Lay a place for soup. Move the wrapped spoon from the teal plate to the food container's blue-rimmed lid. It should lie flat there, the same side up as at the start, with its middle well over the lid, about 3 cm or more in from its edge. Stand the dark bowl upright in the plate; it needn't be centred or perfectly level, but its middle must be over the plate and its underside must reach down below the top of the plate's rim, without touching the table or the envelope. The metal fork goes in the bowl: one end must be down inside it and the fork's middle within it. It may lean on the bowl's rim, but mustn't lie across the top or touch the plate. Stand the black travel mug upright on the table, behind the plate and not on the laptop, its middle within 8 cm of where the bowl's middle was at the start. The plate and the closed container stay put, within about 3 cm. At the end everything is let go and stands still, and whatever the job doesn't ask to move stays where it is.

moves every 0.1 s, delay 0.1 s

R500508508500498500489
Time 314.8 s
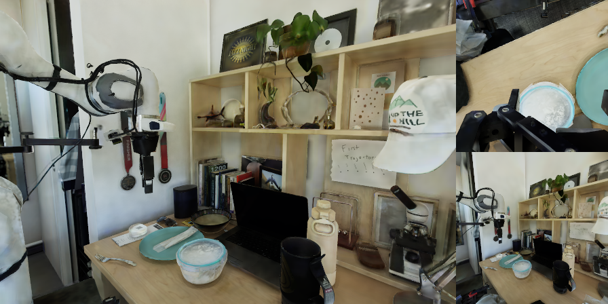C507 R442548411502600492457508590088e366462325

R500516517501497500489
R501525528501494500492
R500533535501493501500
R500536538501493501500
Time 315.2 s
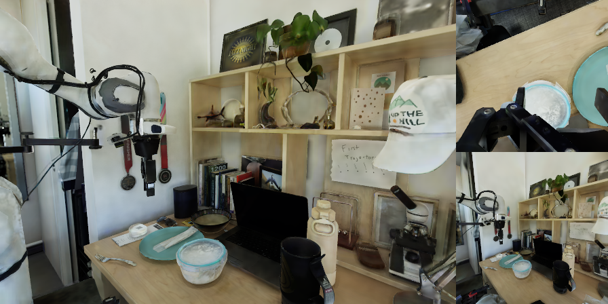C507 R443552416503600493454508588077e369460328

R500538539501493502500
R500537540502493502500
R500536542502492502500
R499524533502494502500
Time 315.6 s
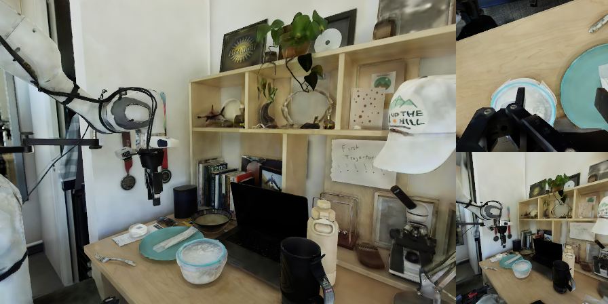C507 R443563426503600493448507585077e377457336

R500524534502494502500
R501525536502493501500
R501529540502492501500
R501523531501494501500
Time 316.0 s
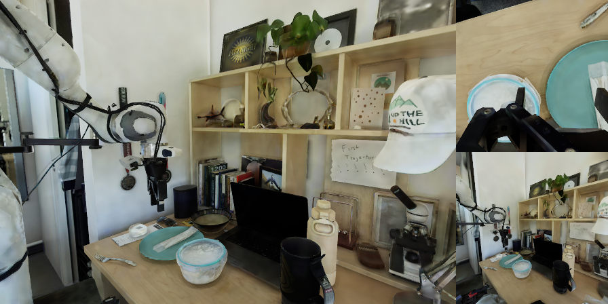C507 R442571435502600495443505582077e385455344

R503525532501493501500
R505526534501492500500
R505530538501491499500
R504523530501493499500
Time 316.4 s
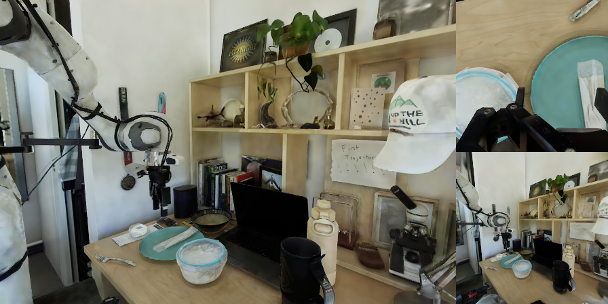C507 R442578443501600496438503579077e392455352

R503526532501493500500
R504527534501494500500
R504530539501493500500
R503524532501495500500
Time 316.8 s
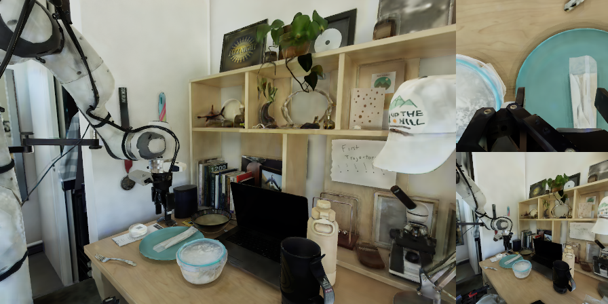C507 R442586451500600497433503574077e400456361

R503526534501495500500
R503528536501494499500
R503531540502493499500
R502525532501495499500
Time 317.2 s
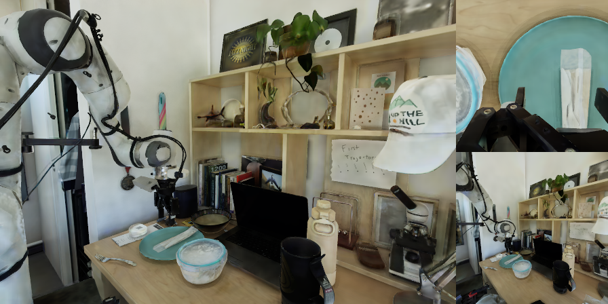C507 R442594459500600498428502569077e408459370

R502525532501496500500
R503523530501496500500
R504521530502496499500
R504520528502497499500
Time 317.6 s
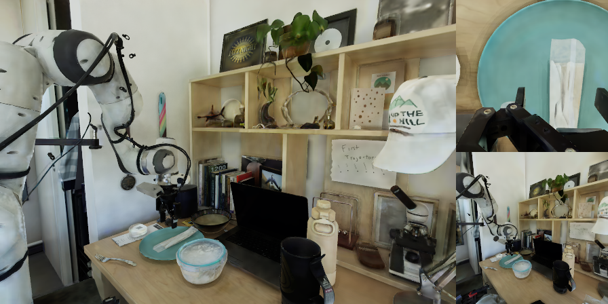C507 R442601467499600498425501566077e415464377

R504517524502497499500
R504514520
R505511517
R505509514501498498500
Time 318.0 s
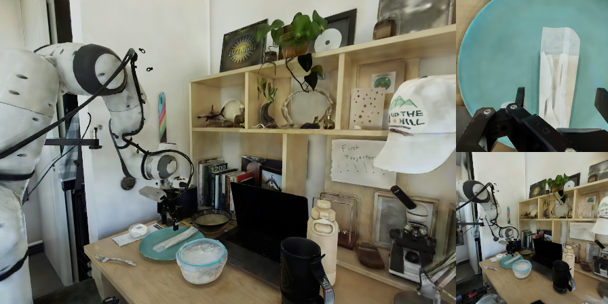C507 R442605472498600499423499564077e419467382

R505508513
R504507512
R504507512
R504506511501499498500
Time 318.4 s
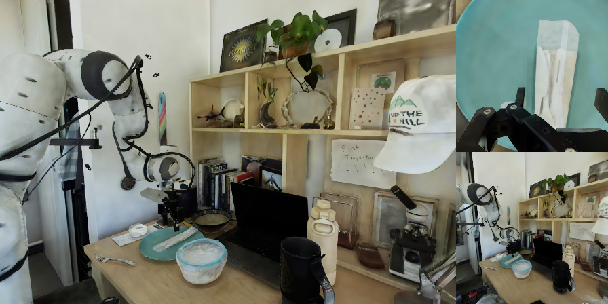C507 R442608474498600499422499562077e420469384

R504504509
R505503506
R505501505
R505500504
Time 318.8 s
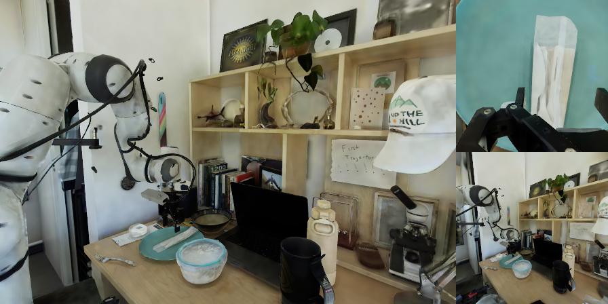C507 R442609476498600499421499562077e421470386

R504500504
R504500503
R503500503
R502500502
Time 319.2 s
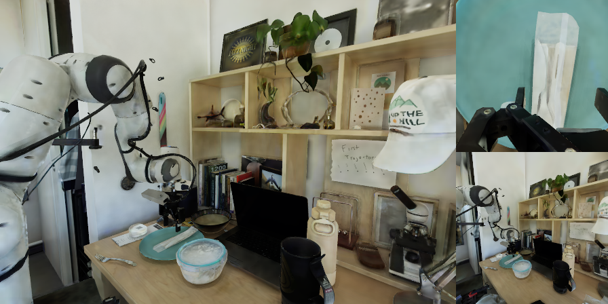C507 R442609476500600500421500561077e421470386

hold
hold
hold
hold
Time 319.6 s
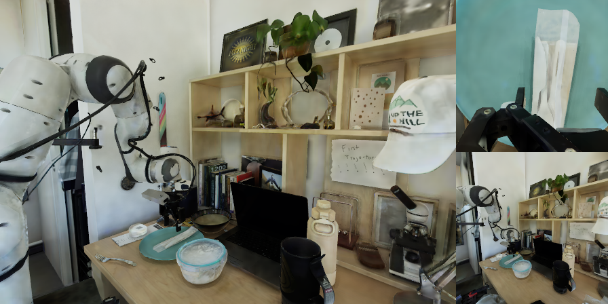C507 R443609477500600500421500562077e421471386

hold
R503508503500501500500
R506515506500503500500
R509525509500504500500
R510532512500504501500
R508534510
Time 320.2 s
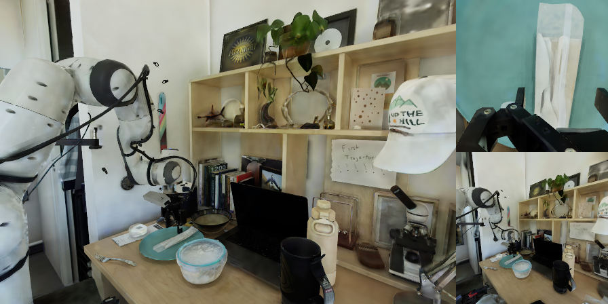C507 R445613478501600500423501564077e423473389

R505533508
R502525505
R501518504
R500509503
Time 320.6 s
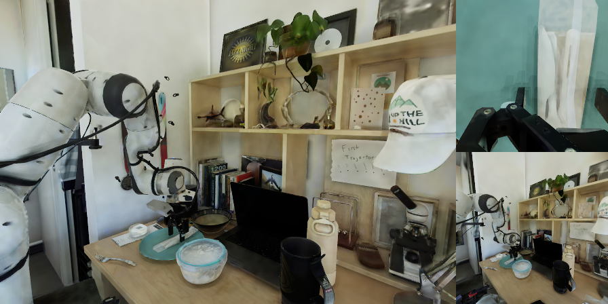C507 R446622479500600500424500565077e426478394

R501503502
hold
hold
hold
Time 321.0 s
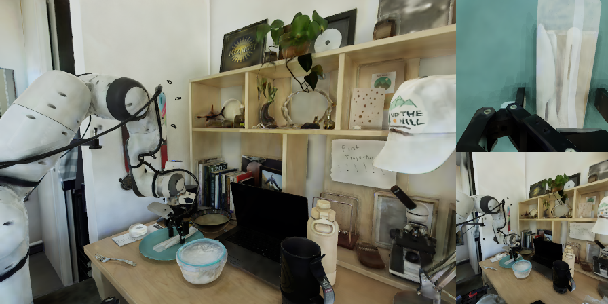C507 R446623480500600500424500565077e427480395

hold
R500499500500500500460
R500499500500500500460
R500499500500500500460
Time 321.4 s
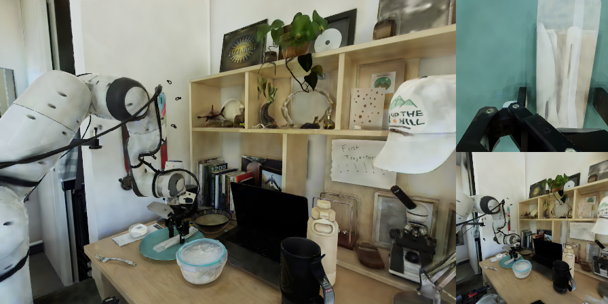C507 R446623480500600500424500565064e427480395

R499500499500500500460
R497499497499500500460
R497500497499500500460
R497500497499500500460
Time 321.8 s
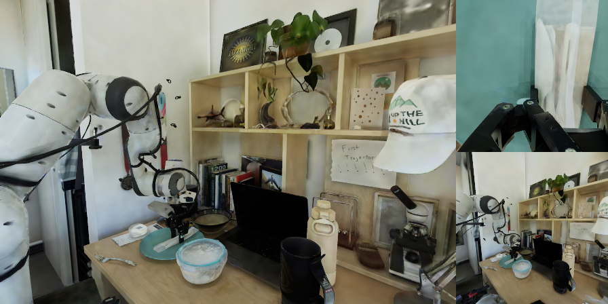C507 R447622481500600501424500565051e426479394

R498500496499500500460
R498500496
R499500496
R499500496
R499500496
R494492491
R489485487
R482480479
R476476474
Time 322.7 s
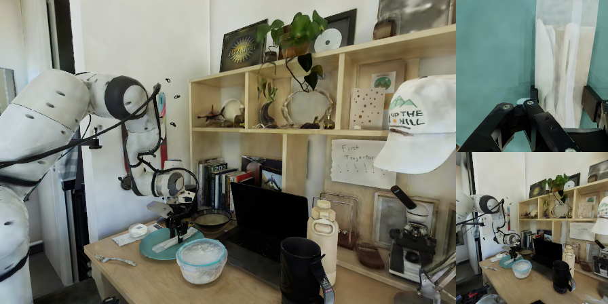C507 R445622479500600500424500565051e425477393

R476468471
R479463471
R490448471
R499436471
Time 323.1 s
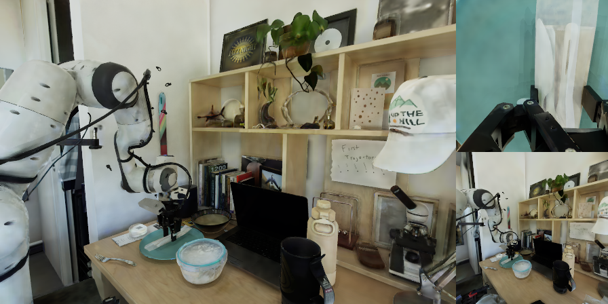C507 R439615473502600499424501565051e420471387

R505433472
R507435473
R503454479
R498473485
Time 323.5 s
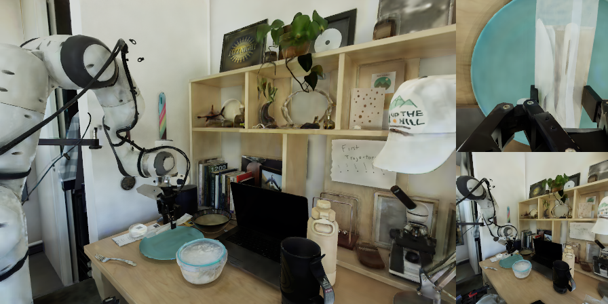C507 R443597467502600500425502566051e414463377

R494488490500498503490
R493496494500498504490
R494497496500498504490
R497496498
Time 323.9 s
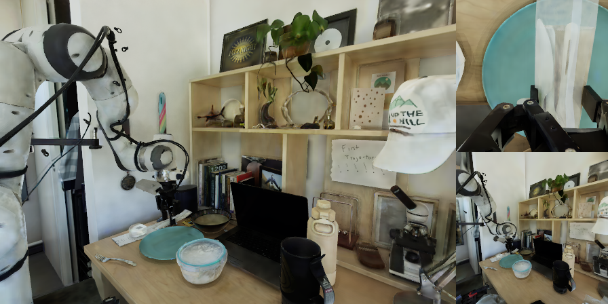C507 R442595465501600500425501566051e411461373

R499495499
R500496500
R500497500
hold
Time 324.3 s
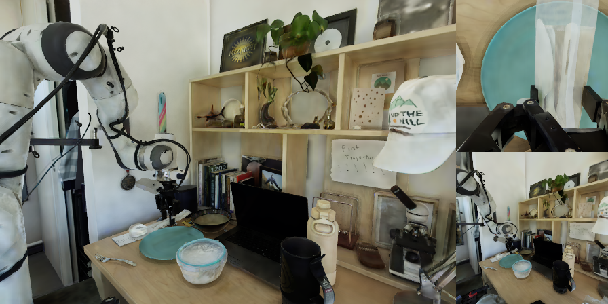C507 R442594465500600500424500565051e411461372

hold
hold
hold
R508501493
R516501485
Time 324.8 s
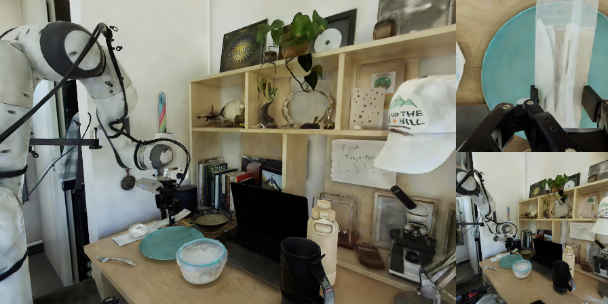C507 R442594464500600500424500565051e411460372

R526500476
R534500469
R535499468
R535499468
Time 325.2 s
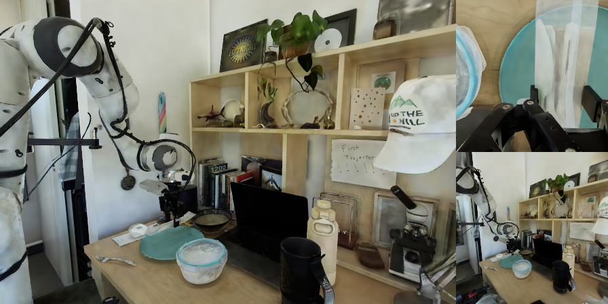C507 R450595456499600499424500565051e411460369

R534499469
R534499469
R536499469
R537499469
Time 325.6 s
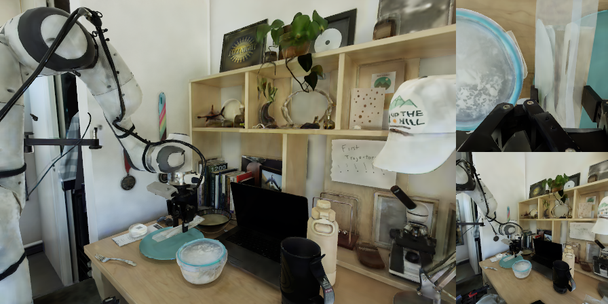C507 R460594446498600498424500565051e411459366

R537500469
R537500470502500498490
R536500471502500498490
R533501474502500498490
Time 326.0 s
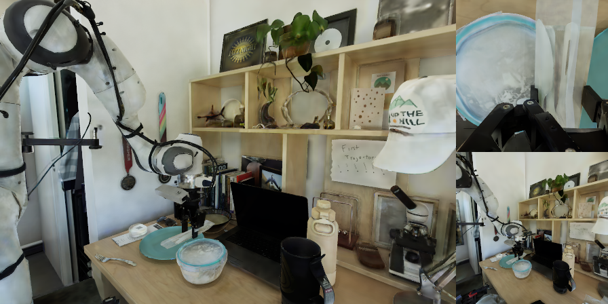C507 R471594436498600498424500565051e412458363

R525501482503500498490
R520505487503500498490
R517509492503500498490
R515511493502499497490
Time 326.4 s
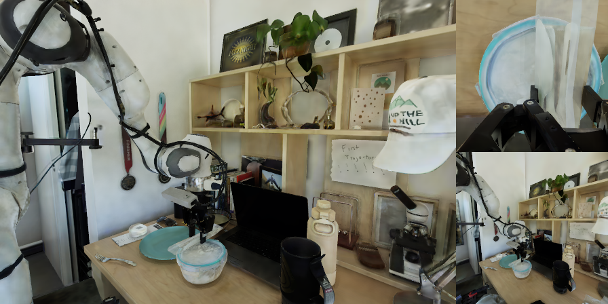C507 R477595430498600498424500566051e413458362

R515513495502499498490
R513511498
R511513501
R510514503
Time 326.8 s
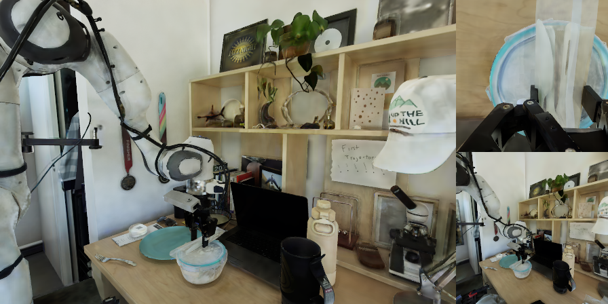C507 R479596427498600498424499565051e414458362

R509516504502500498490
R509517504502500497490
R509517504502500497490
R509515504
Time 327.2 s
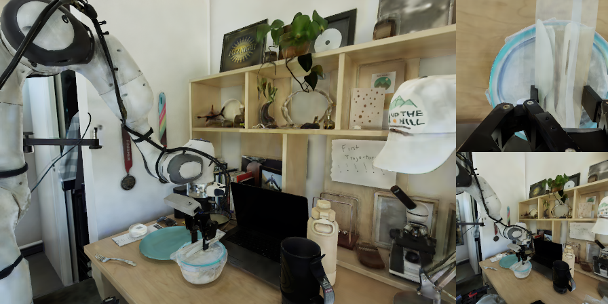C507 R479599427498600499424499565051e415459362

R509512504
R509509504
R509507504
R509506503
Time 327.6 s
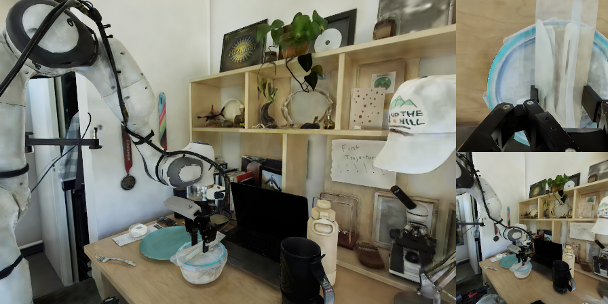C507 R479600427498600500425499566051e417459363

R508506502
R505505502
R503503502
R501501502
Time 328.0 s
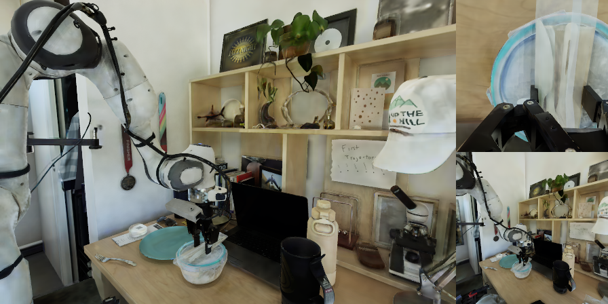C507 R481602427500600501424500565051e418460364

R500499503
R500498502
R501498502
R501498500
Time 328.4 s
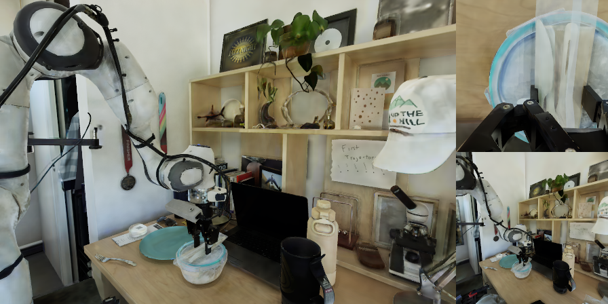C507 R481602428500600501424500565051e418460364

hold
hold
hold
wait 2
R499500499499500501519
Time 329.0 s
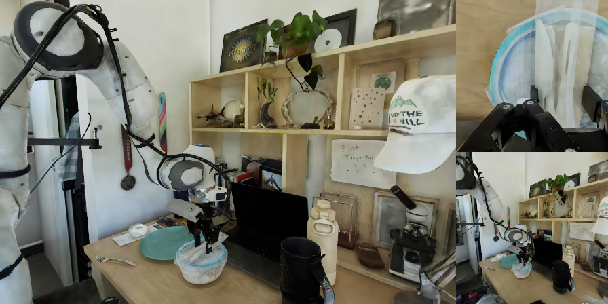C507 R481602428501600501424500565051e418460364

R499500499499500501519
R499500499499500501519
R499500499499500501512
hold
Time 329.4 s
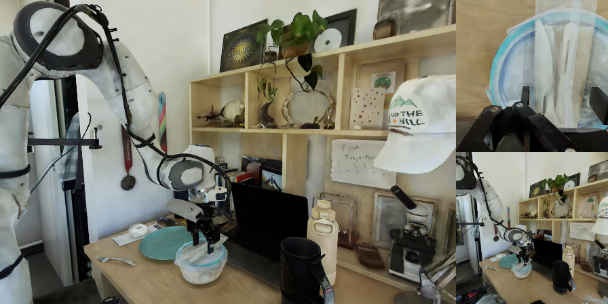C507 R481602428500600500424500565070e418460364

hold
hold
hold
hold
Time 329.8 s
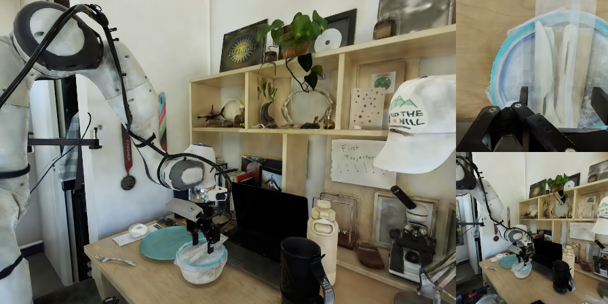C507 R481602428500600500424500565070e418460364

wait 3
R499488503
R498476505
R494464515500496498500
R490456524500493496500
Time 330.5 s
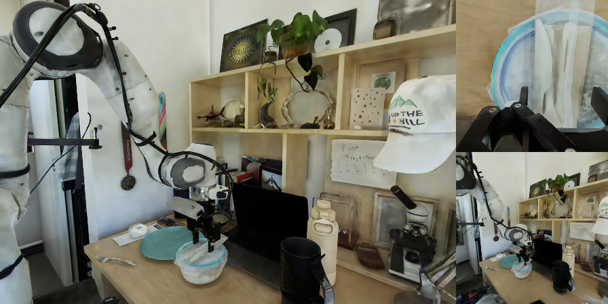C507 R482599429500600499424500565070e417459364

R483464534500488492500
R480475540499484489500
R483488531499486491500
R484495532499485491500
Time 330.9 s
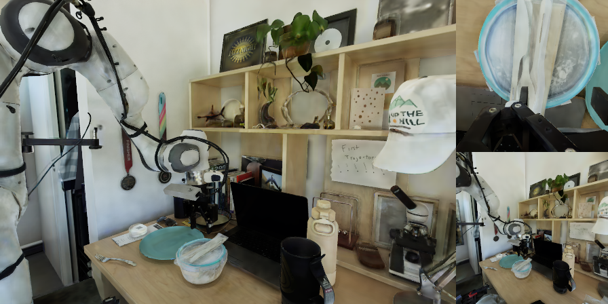C507 R477590440508600498416508554070e412458363

R487499535499483490500
R492500529500486491500
R489503537501485491500
R488505542501483490500
